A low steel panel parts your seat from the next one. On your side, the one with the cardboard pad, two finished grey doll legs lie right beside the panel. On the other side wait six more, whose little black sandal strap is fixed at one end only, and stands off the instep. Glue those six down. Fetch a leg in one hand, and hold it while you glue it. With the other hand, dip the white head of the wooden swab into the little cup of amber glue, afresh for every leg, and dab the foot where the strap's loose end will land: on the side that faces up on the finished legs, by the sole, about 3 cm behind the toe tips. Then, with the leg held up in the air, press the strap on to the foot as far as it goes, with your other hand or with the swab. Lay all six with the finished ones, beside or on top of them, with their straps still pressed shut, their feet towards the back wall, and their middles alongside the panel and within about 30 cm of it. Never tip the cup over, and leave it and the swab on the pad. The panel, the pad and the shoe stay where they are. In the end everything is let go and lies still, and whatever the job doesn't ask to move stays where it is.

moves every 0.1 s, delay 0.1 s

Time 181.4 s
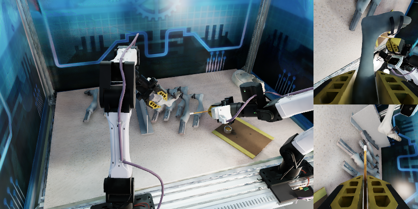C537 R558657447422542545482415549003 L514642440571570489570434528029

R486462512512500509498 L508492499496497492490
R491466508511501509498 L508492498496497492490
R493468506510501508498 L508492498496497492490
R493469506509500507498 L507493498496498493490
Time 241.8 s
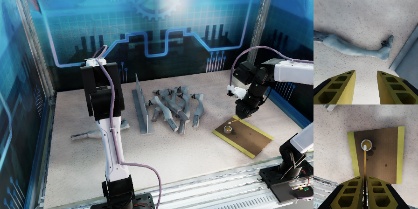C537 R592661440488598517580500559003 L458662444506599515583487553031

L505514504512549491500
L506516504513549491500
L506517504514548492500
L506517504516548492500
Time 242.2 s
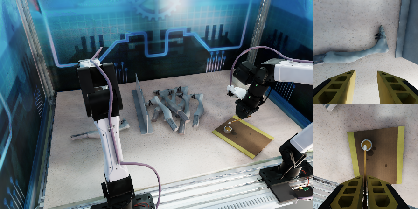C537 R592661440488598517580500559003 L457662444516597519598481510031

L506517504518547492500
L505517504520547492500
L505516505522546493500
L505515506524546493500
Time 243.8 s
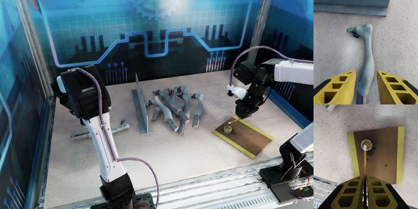C537 R592661440488598517580500559003 L449669439546583531538513408031

L503504507504501492500
L503505506503500492500
L503504506503500493500
L503501505503500494500
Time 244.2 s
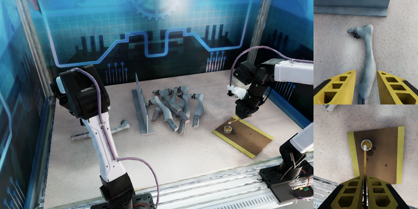C537 R592661440488598517580500559003 L449670440549581532537514408031

L502498505503500496500
L501498504
L500499502
hold
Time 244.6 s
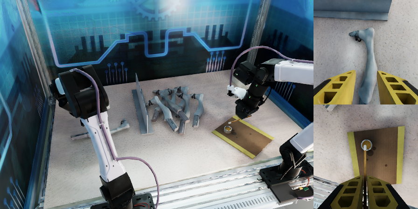C537 R592661440488598517580500559003 L450670441552578534538514408031

hold
hold
R499500504499500499498 L505509504500499500527
R497499508498499499498 L511516508500499500527
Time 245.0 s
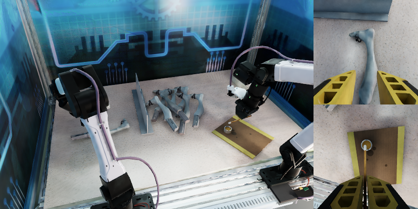C537 R592661440488598517580500559003 L450670441553578534538515409037

R496502510497499497498 L516525508498499498514
R495505511495498495498 L522533505495499496500
R497510509494498494498 L520535502493499494500
R499512506493498494498 L514534500492498495500
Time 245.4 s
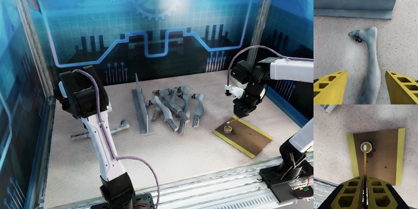C537 R590662442490598514580500560003 L452676443553577534538513409057

R501513503493499495498 L508529500493498495500
R501512502493499495498 L507525500494498496500
R501512501494500496498 L506520496494499496500
R501513500494501496498 L505515494495500497500
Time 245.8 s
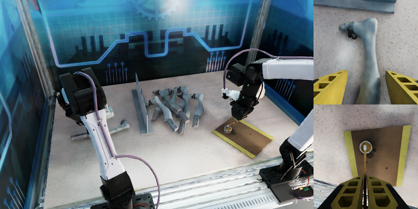C537 R590667443494600508580500561003 L453684443557577529540506408057

R501509500496501497498 L505509495496500498500
R501506500497501498498 L505505496497500498500
R501504501 L505502497
R501504501 L505501497
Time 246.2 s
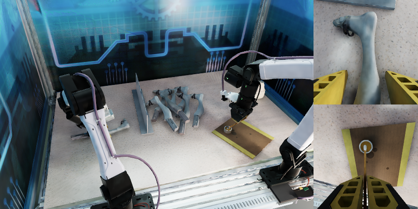C537 R591668442496600505580500561003 L454687443558577528540503408057

R501504501 L505502497
R501504501 L505501497
R501503501 L505502497
R500502501 L505501497
R501502500 L504501497
R501502500 L503501497
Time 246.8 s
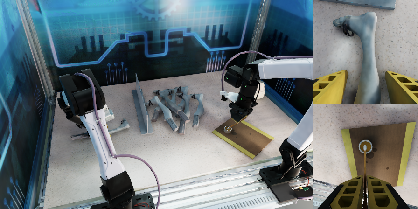C537 R591669443497600505580500560003 L454687443558577528540503408057

R501502500 L503501497
R500502499 L503501497
R500502499 L503501497
R500502499 L503501497
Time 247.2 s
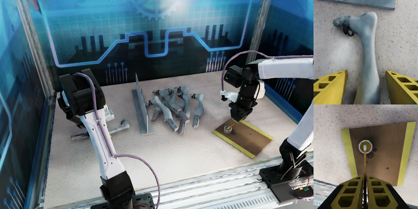C537 R591669443497600504580500560003 L454687443558577528540503408057

R500502499 L503501497
R500502499 L503501497
R500502499 L502501498
R500502499
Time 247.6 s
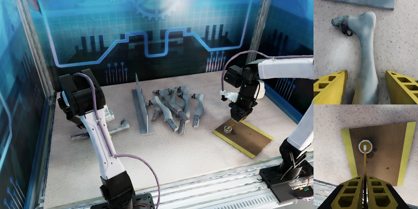C537 R591669443497600504580500560003 L454687442558576527540501409057

R500502499
R500502499
R500502499 L500500500500501500460
R500502499 L500500500500500501460
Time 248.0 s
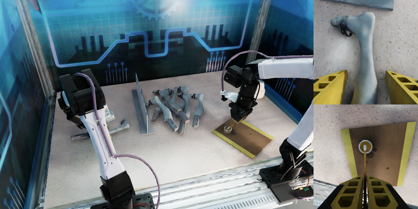C537 R591669443497600504580500560003 L455687442559576527540501408048

R500502499 L500500500500500501462
R500502499 L499500500500500501472
R500502499 L499500500500500501472
R500502499 L499500500500500501472
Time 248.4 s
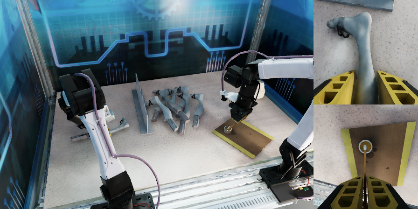C537 R591669443497600504580500560003 L455687442559576527540501408030

R500502499 L499484500504501503490
R500502499 L499467501507501506490
R500502499 L500450499510501508490
R500502499 L499435501514501511490
R503496496503500502498 L501423499517503514490
R505489493506500504498 L506421496517505517490
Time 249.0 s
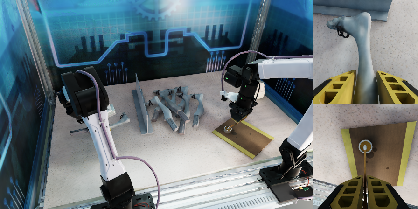C537 R591669443497600504580500560003 L456676441555577532539510409030

R506482490509500507498 L522422493515511518490
R507474489512501509498 L535424492514517519490
R502463492515499511498 L549434490512523520490
R498459493515497511498 L554441491511526521490
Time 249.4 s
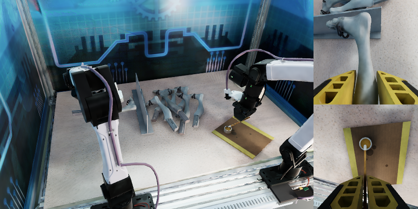C537 R592664441491599512580500560003 L466655439549580536526526407030

R492459486509487509498 L559454489512530522490
R487459480505479506498 L562465488512531523490
R478455476504469505498 L563480491517532523490
R473452472504463505498 L563488497523533522490
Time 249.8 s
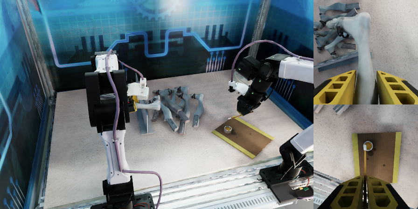C537 R590654439484597519574499567003 L490646435546586524488532406030

R470452467504459506498 L558495499528530518490
R468453464505457507498 L553499503531527514490
R467458462505456506498 L544498509530518509490
R468463462505456506498 L539495515527511505490
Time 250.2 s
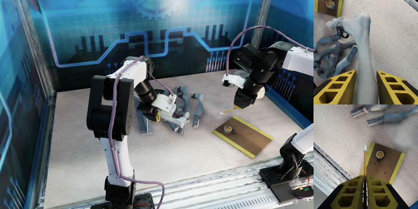C537 R580640431473595516543498590003 L512651426541590516450536421030

R470472467504459504498 L532495521522504501490
R472479472504462503498 L528496524516500498490
R470488481505467504498 L517491526515497497490
R468493488506471505498 L510488527513497497490
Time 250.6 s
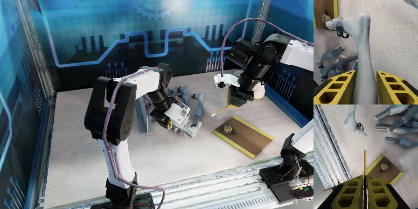C537 R570634423468594507506495600003 L522655423540590518441540430029

R476501497505482504498 L504488525513497498490
R481504505504490504498 L503487524512497498490
R487500505504494506498 L502487523512497498490
R491497502503496506498 L502487522512497498490
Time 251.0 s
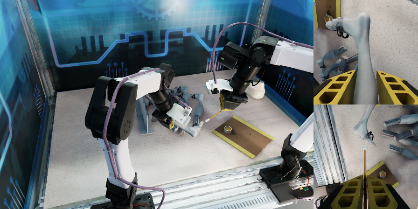C537 R565637423469595503490493599003 L523656424540589520442541430029

R494496499502496505498 L502487520511498498490
R495496498502496505498 L502489516509499498490
R496496498502497504498 L502490512507499499490
R496496498502497504498 L501491507505500499490
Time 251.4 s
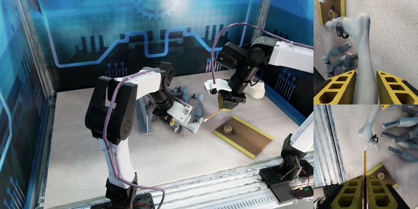C537 R564637423468595504489492599003 L523655428540588526443546432029

R497495497501498504498 L501493504503500499490
R498495498501498504498 L500494502
R499495497500499503498 L501494501
R499495497 L501494500
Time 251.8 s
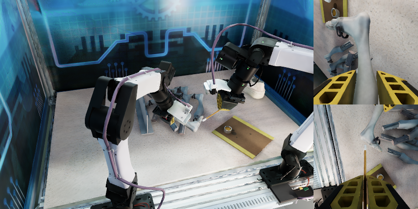C537 R563637423467594504488491599003 L524654429540587528443548433029

R500496498 L501495500
R500498499 L501496500
L501497501
L501498500
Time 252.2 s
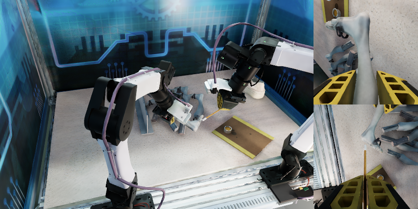C537 R563636423465594504487491599003 L524653429540587529443548433029

L501498500
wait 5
R499500503
R498502505
R496504508
R495505510
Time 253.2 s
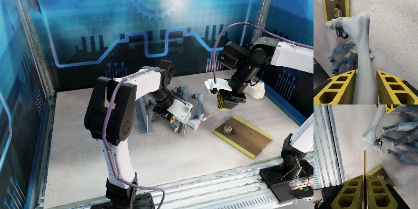C537 R563636423465594504487491599003 L524653430541586529444549434029

R494507511
R494510510
R494511509
R495513508
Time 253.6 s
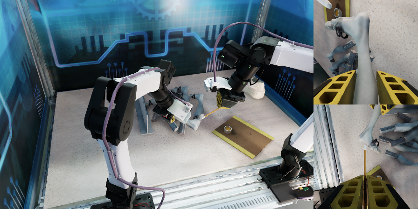C537 R562636425463593505488490599003 L524653430541586529444549434029

R496514508
R496516508499499498498
R497516506499499497498
R497515504498499497498
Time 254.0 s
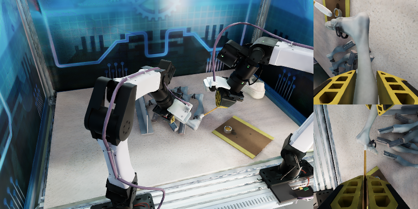C537 R562637427462592506488489599003 L524653430541587529444549434029

R497512503498499497498
R498512503498499497498
R498512503498499497498
R498511503498500497498
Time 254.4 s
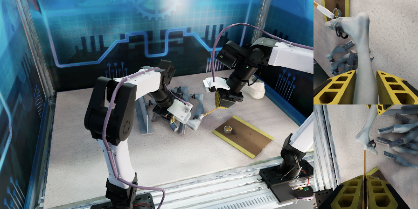C537 R561637427463593505487489599003 L524653430541587529444549433029

R499510502
R500506501
R500502500
hold
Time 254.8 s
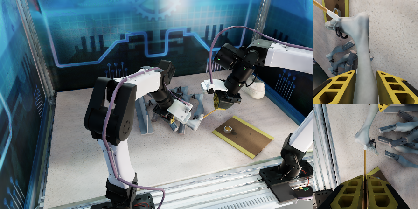C537 R561640428464593504487491599003 L524653429541587529443548433029

hold
R504494494
R508487488499500500498
R509481486
R511475485500502500498
R502471495501501500498
R493470507
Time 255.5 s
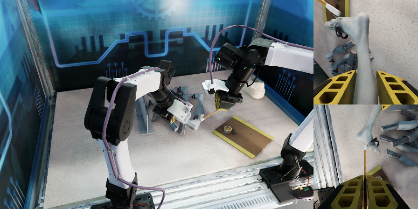C537 R562638426466594502486492599003 L524653429541587528444549433029

R481478521502501502498
R472491528501501502498
R476505528
R479509527502500502498
